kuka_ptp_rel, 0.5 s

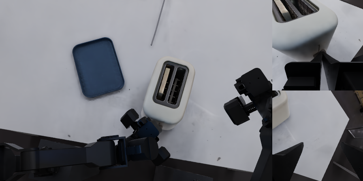R joints -14 77 84 -62 0 -57, 323 -326 288, 56 -13 -82, 55 -69 48, 85. L joints -71 85 43 -3 -23 -23, 186 -84 117, 58 -47 -66, -63 -78 0, 0. Camera 78 -39 917, 27 6 -96, 21 -98 0

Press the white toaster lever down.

R: GRIP(85.7)
L: PTP_REL {A1 -0.04, A2 2.58, A3 -2.43, A4 5.05, A5 -0.04, A6 -0.03}
